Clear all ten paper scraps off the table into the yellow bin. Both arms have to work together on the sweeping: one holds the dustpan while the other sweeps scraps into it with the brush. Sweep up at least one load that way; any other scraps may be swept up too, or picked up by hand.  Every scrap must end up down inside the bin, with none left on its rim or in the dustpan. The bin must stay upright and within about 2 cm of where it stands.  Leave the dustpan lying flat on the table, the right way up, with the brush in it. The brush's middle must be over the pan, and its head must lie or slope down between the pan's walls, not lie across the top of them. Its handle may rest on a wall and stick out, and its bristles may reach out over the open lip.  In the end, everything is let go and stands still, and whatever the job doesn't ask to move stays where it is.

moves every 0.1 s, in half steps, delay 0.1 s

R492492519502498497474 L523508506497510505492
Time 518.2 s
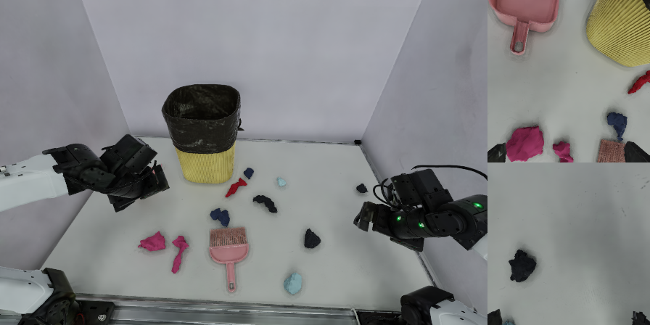C542 R588635338495586550593522470096 L438626360505581558590471533096

R484484538504494493474 L545514512494522508492
R464470575511490488483 L589532519490542518494
R448446612523488484500 L626532528491558520500
R424430647535486480500 L663538531494574520500
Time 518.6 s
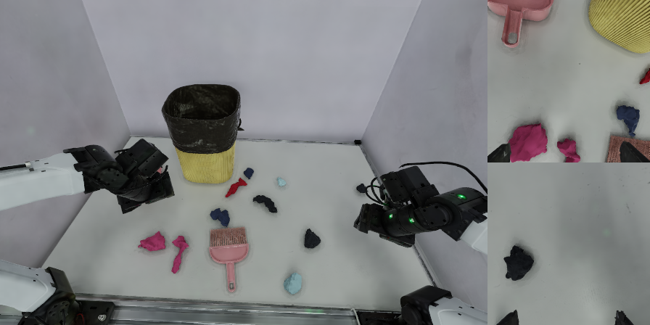C542 R583637343497589545595516475070 L446634360504586550596483522089

R411428662542486480500 L677550528494582520500
R397438662544486482500 L669560518493582517500
R388442658547488484500 L660564510494578515500
R375454648546490485500 L630548504498566511500
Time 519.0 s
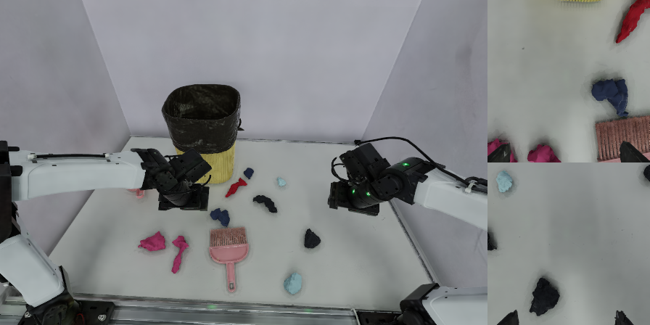C542 R568634363501585553599507487070 L469647362509591539599496486089

R368462637546490485500 L608534501499556504500
R369470621546492490500 L573508503503536499500
R373474609544494492500 L549490509506522495500
R394472588539496495500 L534480511507512493500
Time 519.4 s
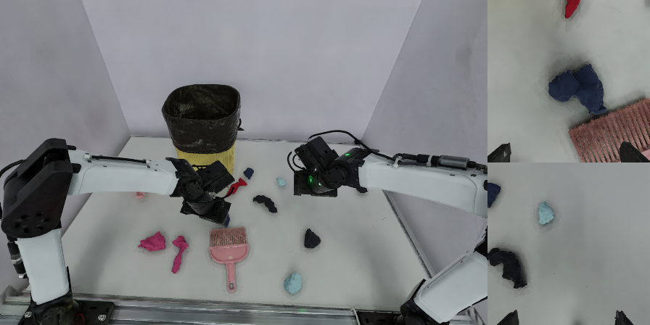C542 R548637378502578563600499497070 L479655361512593535594501467089

R412468573537498499500 L528476512506508492500
R446460551530502501500 L527478511504506493500
R471454539525504502500 L525478510504506493500
R484452530522506503500 L522482507504506493500
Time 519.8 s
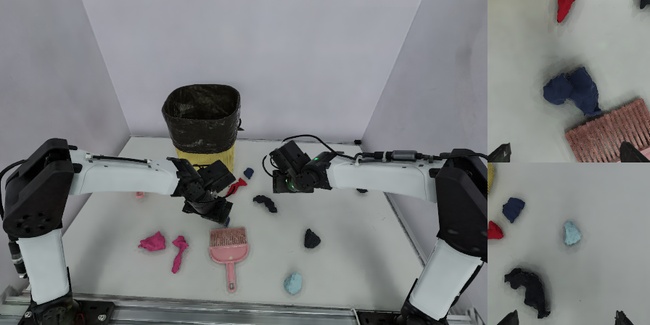C542 R538639383502572569600497500070 L481653362514592536594499465089

R488454528519504504500 L512492503
R489460524517504504500 L504498501
R488462521515504503500
R489468519512504503500
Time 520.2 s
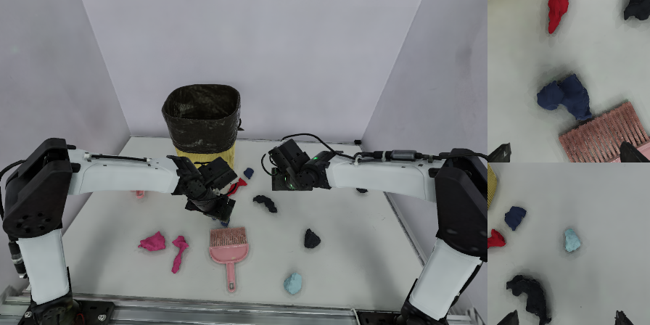C542 R538636385503569572600497499070 L482652362516592536593498463089

R492478512508502503500
R498494506
hold
R501504498
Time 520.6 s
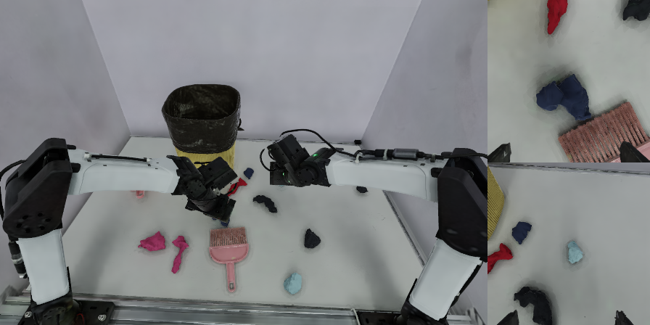C542 R536633387503566575600499498070 L483652362516592536593498462089

R501504498
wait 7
R505520511496500499500 L500516507500498500508
R508538520488500499500 L502532516500498500508
R513572541481500499500 L504560527499498502506
R520594560473498501500 L503588531
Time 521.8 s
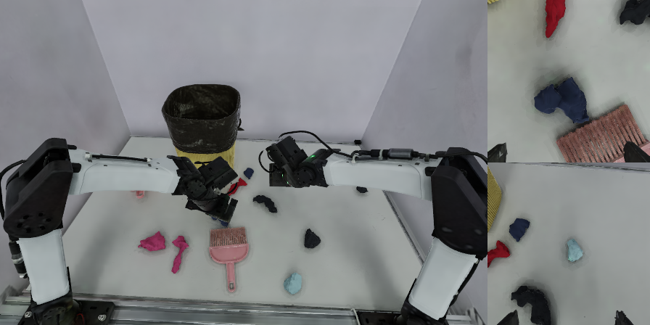C542 R537640390505571571600496497070 L485655364518591537593497462095

R525604570471498504500 L497594532
R519606571473498508500 L493586532
R505594567482496509500 L494568523
R495586564489494509500 L496558517
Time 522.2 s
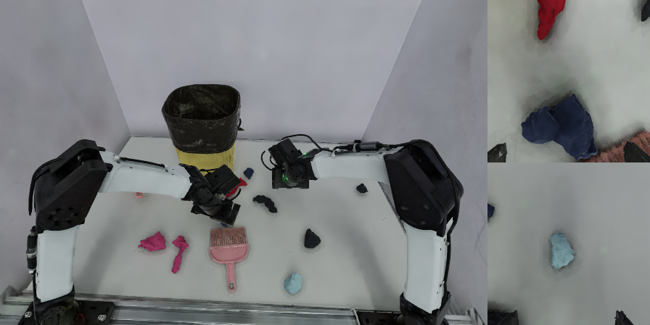C542 R542658400507580560600494496070 L486665368517591537593498463095

R491570559496494509500 L493552510
R491560556500494510500 L487548508
R495544547503496509500 L482538505
R494534542503498509500 L480532501
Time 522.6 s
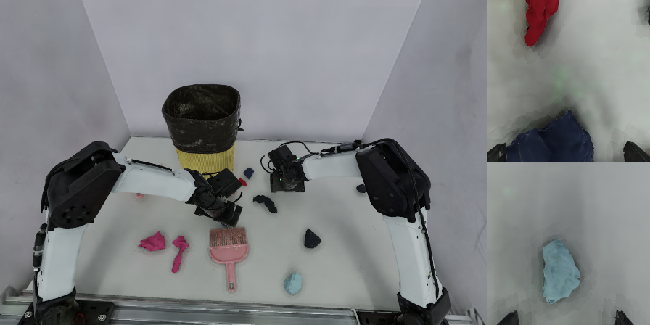C542 R542669405506582557600495497070 L487668369518591537593497462095

R494522534504498508500 L479526498497500505500
R493516529504498508500 L478526497497500505500
R499516516501498506500 L478526497496500507500
R503514509 L478524497496498507500
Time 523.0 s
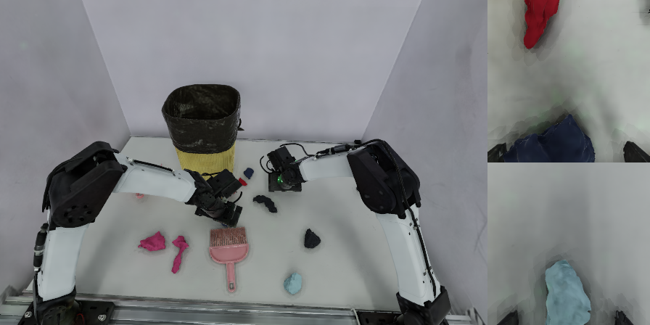C542 R540671409503580560600497498070 L487669370518591537593497462095

R507514504 L482520498497498505500
R508514503 L485516497
R506514502 L492510497
R506514502 L497506498
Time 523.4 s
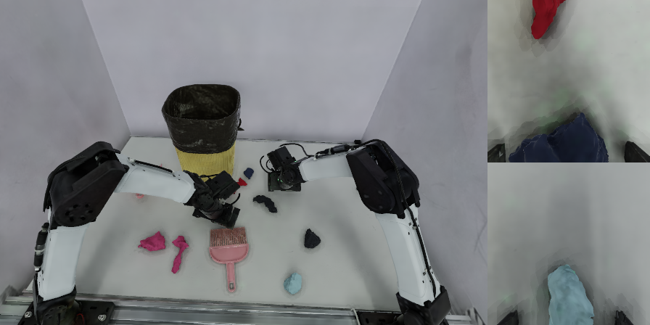C542 R540671410503580560600498498070 L485671369517591537593498463095

R507514500 L497506498
R507512497 L497506498
R506512495 L497506498
R504512493 L497506498
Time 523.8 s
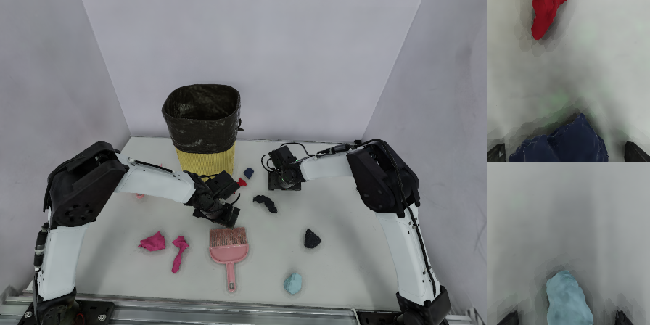C542 R540671411501580560600500498070 L485671370517591537593498463095

R506512492 L497506498
R506512492 L497506498
R504510493 L497506498
R504510493 L497506498
R504510493 L497504498
R504510493 L497506498
R504510493 L497504498
R504510493 L497504498
R504506493497500498460 L497502498499500502460
R504504493497500498460 L497500498499500502460
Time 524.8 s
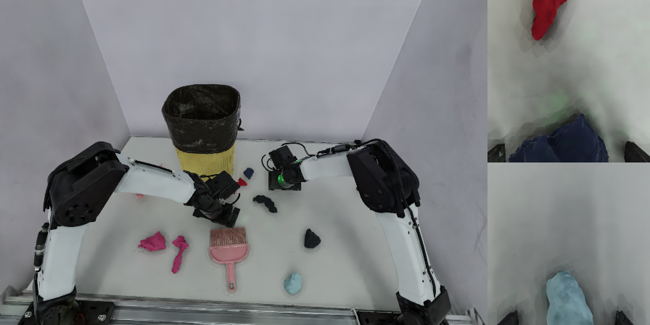C542 R540671411500580560600501499057 L485671370517591537593498463083

R506500492497500498460 L495498497498500503460
R508498491495502497468 L496490495498500503460
R508498491495502497473 L496490495498500503460
R508496491495502497474 L496490495498500503460
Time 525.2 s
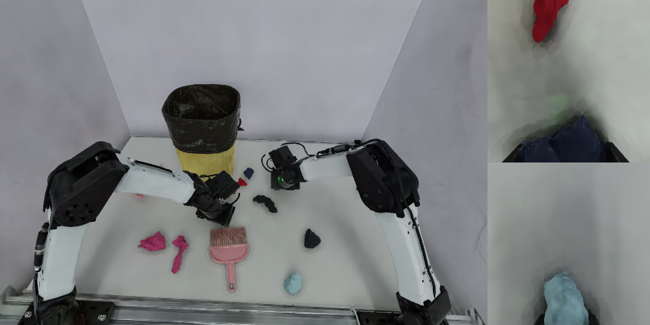C542 R540671411500579561600501499027 L485671370517591538593498463063

R507496493497502498474 L496490495
R507494493 L496490495
R507484490 L496484495
R507472490 L497478493
R506446485 L498458492
R505420482 L500436490
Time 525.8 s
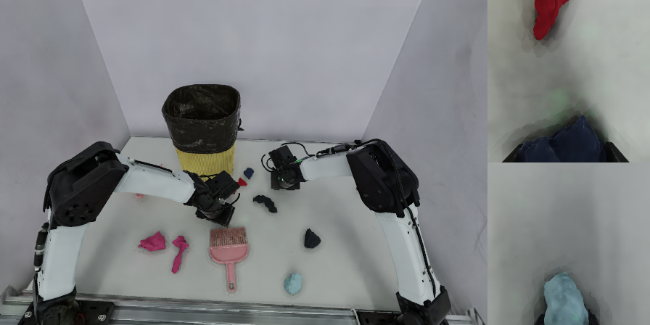C542 R540671411501580560600500499027 L484671369516592536593499463063

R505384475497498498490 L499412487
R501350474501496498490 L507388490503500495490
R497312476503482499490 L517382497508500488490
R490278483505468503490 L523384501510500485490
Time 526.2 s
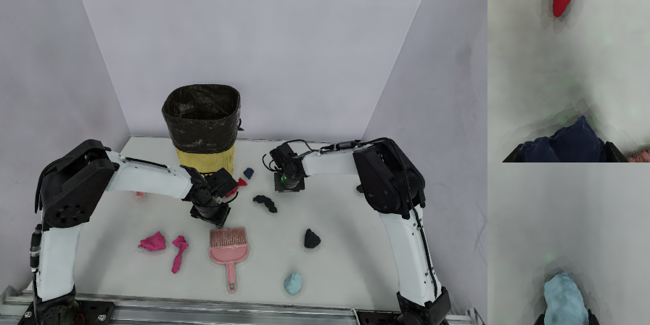C542 R545667403507587549600492500027 L480664366510594532593503463063

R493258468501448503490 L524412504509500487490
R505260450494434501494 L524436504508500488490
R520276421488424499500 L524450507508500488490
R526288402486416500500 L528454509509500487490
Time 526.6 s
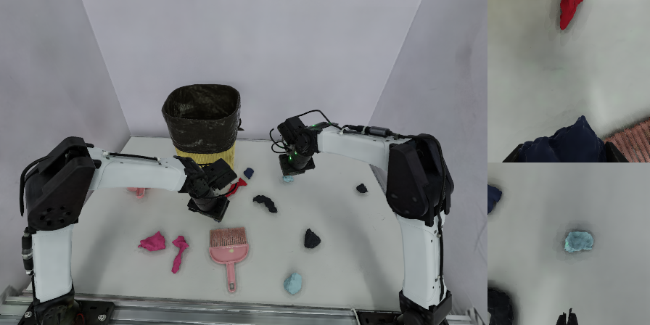C542 R545639399497590544596491525000 L479659366510594532593503463063

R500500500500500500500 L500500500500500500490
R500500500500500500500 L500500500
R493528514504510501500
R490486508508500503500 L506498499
